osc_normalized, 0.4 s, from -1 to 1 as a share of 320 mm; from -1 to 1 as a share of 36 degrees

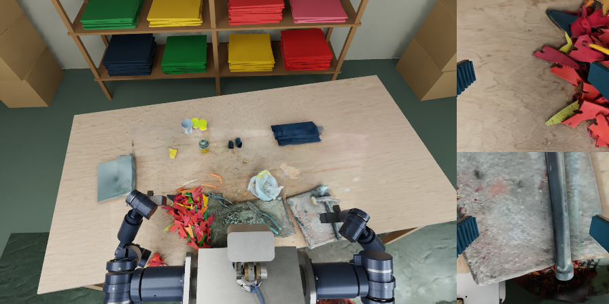R 304 -430 122, 29 -1 -96, 3 -100 2, 92. L 398 431 125, 29 1 -96, 0 -100 -1, 92. Camera -98 41 1363, 54 1 -84, -2 -100 -2

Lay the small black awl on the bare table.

[0.045, 0.258, -0.103, 0.117, 0.074, 0.462, -0.99, -0.002, -0.001, -0.004, 0.000, 0.000, 0.000, -0.99]
